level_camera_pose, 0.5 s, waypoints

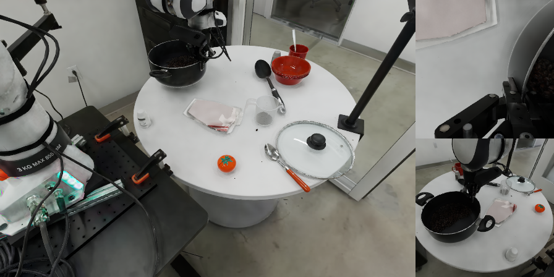R -46 489 807, -5 100 1, -82 -5 57, 4. Camera 604, -3 76 65, 100 4 0
R488622452495600501418495557004

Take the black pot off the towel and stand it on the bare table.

R488631456496600503420495559000
